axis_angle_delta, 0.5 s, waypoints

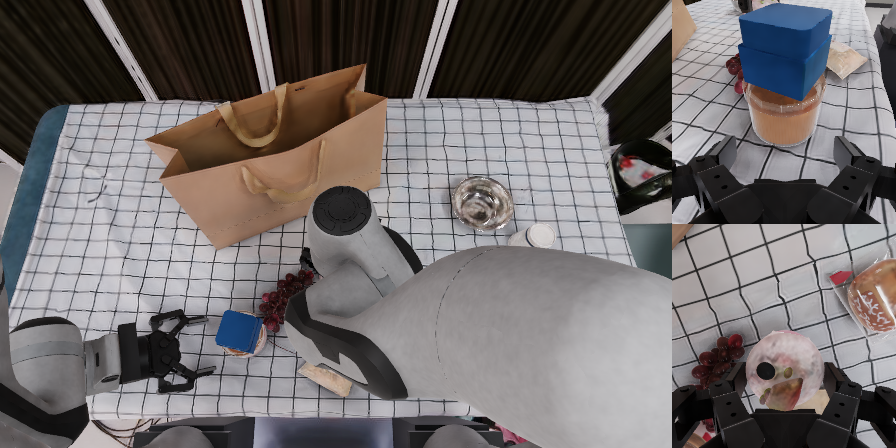R 328 -37 97, 1 0 -100, -33 -94 0, 67. L 214 214 40, 23 -83 -50, -96 -26 0, 85. Camera 131 -28 860, 37 -1 -93, -1 -100 0

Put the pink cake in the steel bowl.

right position: 10.2 -18.8 1.9; rotation: 0.01 0.02 -1.00 17.0; gripper: 2.7
left position: 0.0 0.0 0.0; rotation: 0.43 -0.58 0.69 0.1; gripper: 8.5
